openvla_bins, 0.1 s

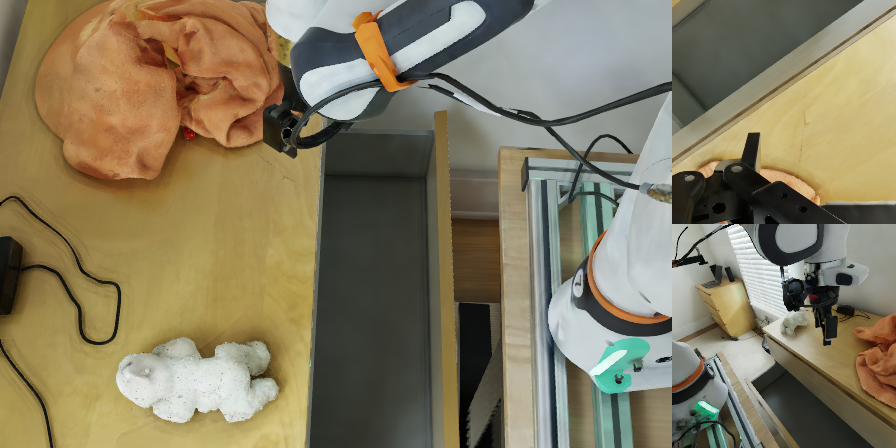R -29 -118 1054, 0 48 88, -62 69 -38, 88. Camera 1033, 0 -48 -88

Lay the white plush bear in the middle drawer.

125 133 125 128 126 125 255
